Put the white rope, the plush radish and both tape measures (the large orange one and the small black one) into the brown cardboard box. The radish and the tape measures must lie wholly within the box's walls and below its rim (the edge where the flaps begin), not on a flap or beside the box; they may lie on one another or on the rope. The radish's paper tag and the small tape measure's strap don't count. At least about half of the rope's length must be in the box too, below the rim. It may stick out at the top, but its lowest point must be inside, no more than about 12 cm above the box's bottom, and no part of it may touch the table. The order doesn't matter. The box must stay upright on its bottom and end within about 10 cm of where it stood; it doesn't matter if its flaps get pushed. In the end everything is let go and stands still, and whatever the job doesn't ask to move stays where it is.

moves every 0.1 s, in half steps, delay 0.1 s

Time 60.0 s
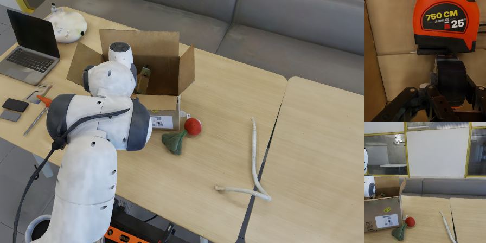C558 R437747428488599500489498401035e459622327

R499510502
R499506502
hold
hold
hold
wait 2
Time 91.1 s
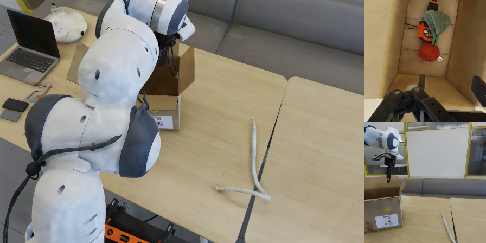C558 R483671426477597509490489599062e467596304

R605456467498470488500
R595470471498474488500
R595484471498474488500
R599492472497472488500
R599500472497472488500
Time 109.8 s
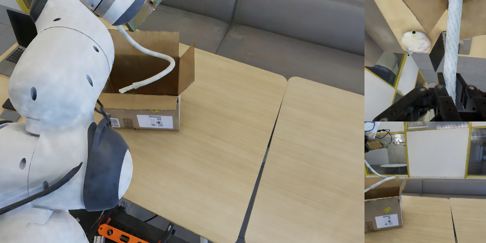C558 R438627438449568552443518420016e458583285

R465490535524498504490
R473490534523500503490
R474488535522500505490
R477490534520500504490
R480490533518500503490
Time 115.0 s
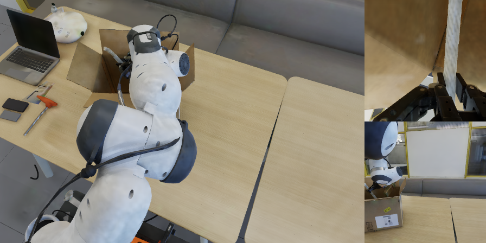C558 R439692442425546548460527412016e484607306

R501540494493488501490
R499538493494488499490
R497536492494488499490
R497536492494488499490
R495532491494488498490
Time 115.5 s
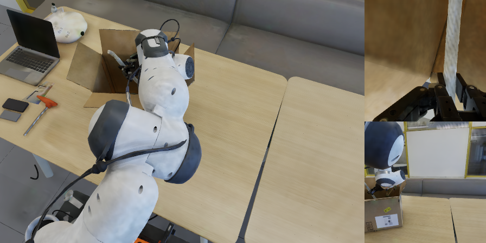C558 R440696442422544545462525411016e487611309

R495528491495490496490
R493524491495490496490
R491520490495490496490
R491520490494492493490
R494520489494492493490
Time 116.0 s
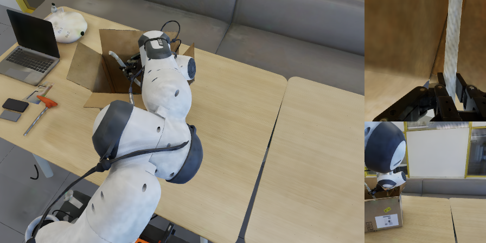C558 R440697442421543544464524410016e487613310

R496520490494494493490
R499520491495496496490
R505518489495498496490
R507518490
R507516488497500497539
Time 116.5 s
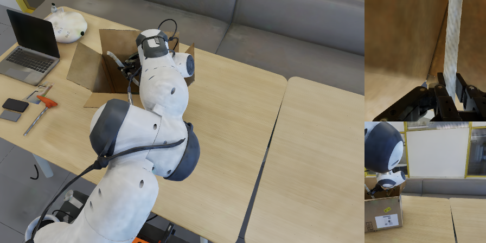C558 R439697442420544541467524409016e486614311

R507516488497500497539
R507516488497500497538
R501504494497502501529
R494496498499500502520
R494490499499500502511
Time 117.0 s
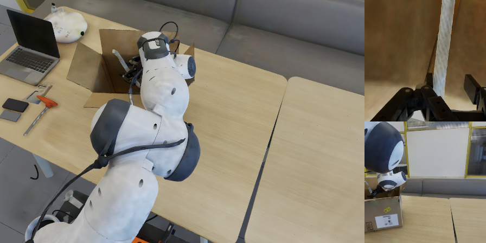C558 R440701441421546540468524408048e486614311

R494490499
R496490500
R496490500
R497490501
R500492500
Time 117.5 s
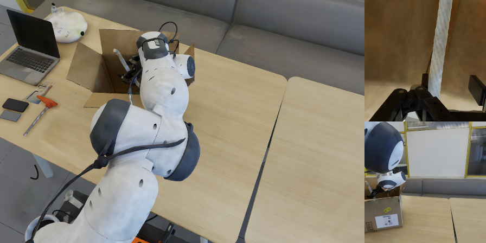C558 R440700441420546540468523408055e486614311

R503494499
R503496499
R503496499
R503496499
hold
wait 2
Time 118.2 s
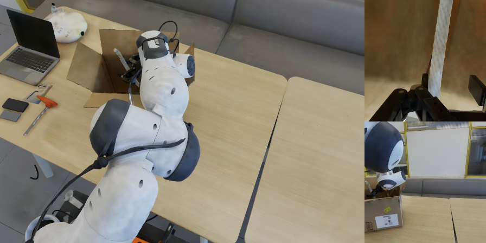C558 R440700441421546540467523408055e486613310

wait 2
R511478494500500496500
R524454489501500492500
R538418488503500477500
R547392487503500462500
R544384488504500450500
R539388490503500442500
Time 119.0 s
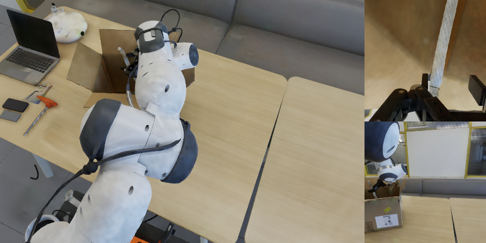C558 R445688441425552541470529409055e483607306

R545406491502500440500
R552422496502502440500
R562438498504502441500
R569446501505502441500
R576454504505500441500
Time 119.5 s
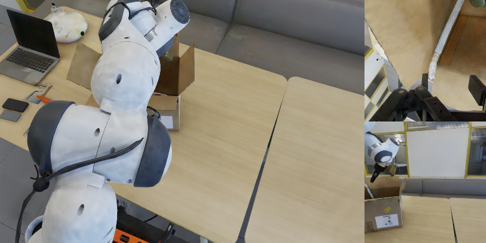C558 R453670439447574541483538409055e471593299

R578456505506498444500
R565464510506498455500
R548472514506498466500
R534482517506498475500
R525488517504498480500
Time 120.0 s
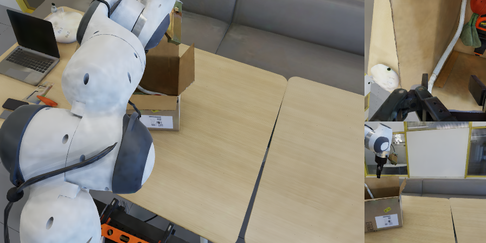C558 R465663437471586541497542409055e465589294

R522490520504498484500
R520488519504500484500
R520488519504500484500
R516488520505500487500
R508490521506500492500
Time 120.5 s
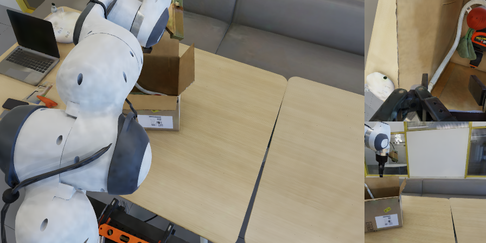C558 R470662437479589541502542409055e464588294

R504492521504500495500
R501494522506500496500
R500496522
R498496521
R498500514
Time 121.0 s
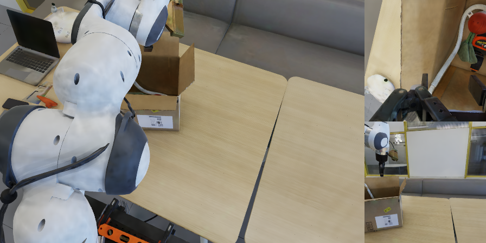C558 R470660438481589542504543410055e464588294

R500502511
R503504508
R501504507
R502504505
R500502504
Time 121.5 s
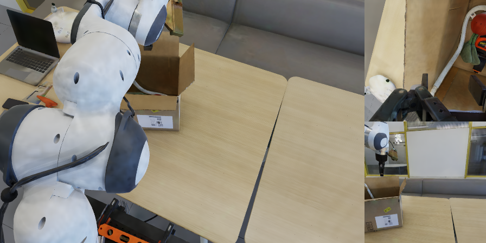C558 R470660439482588543504544410055e463588294

hold
hold
hold
hold
hold
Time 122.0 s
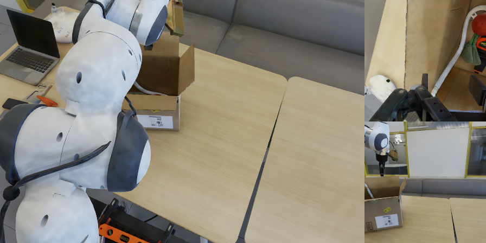C558 R471660440481588543504544410055e464589295

hold
hold
hold
hold
hold
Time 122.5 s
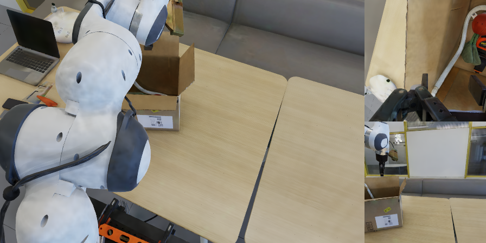C558 R471660440481588543504544410055e464589295

hold
hold
hold
hold
hold
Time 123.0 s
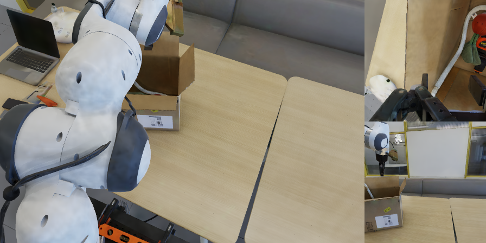C558 R471660440481588543504544410055e464589295

done
